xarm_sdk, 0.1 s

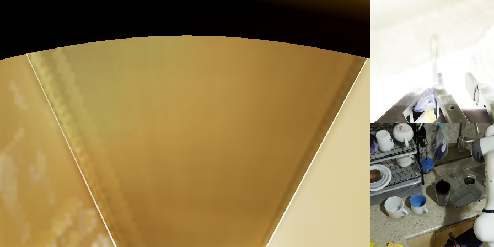R 367 -416 100, -9 20 -97, 56 82 12, 35. Camera 531 805 1510, -12 -76 -64, -99 15 0
arm.set_servo_cartesian([367.3, -415.7, 99.8, 173.1, -11.0, 147.1])
arm.set_gripper_position(341)

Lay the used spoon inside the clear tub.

arm.set_servo_cartesian([356.2, -416.1, 96.0, 177.8, -9.5, 143.4])
arm.set_gripper_position(343)
